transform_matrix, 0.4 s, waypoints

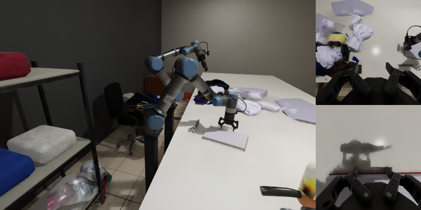R 594 -106 0, 0 0 -100, 97 -26 0, 88. L 373 359 420, 48 0 -88, -2 -100 -1, 88. Camera 418 -1400 665, -29 89 -35, 95 31 0
right matrix: 0.260 0.966 -0.003 0.594 0.966 -0.260 -0.002 -0.106 -0.003 -0.002 -1.000 0.000; gripper: 0.088
left matrix: 0.878 -0.025 0.479 0.373 -0.028 -1.000 0.000 0.359 0.479 -0.013 -0.878 0.420; gripper: 0.088

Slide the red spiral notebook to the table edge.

right matrix: 0.285 0.958 -0.001 0.588 0.958 -0.285 -0.002 -0.133 -0.002 0.000 -1.000 0.002
